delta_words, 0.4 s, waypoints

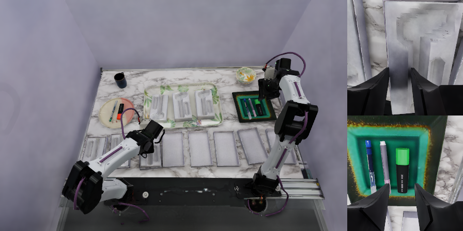R 454 864 618, -3 92 40, 100 0 6, 39. L -178 906 352, -21 88 44, 98 18 11, 34. Camera 962, -3 86 51, 100 3 0

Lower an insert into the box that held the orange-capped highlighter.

R right 0 open 1 L right 11 down 14 near 9 tipnear 1 cw 1 tipright 4 close 11
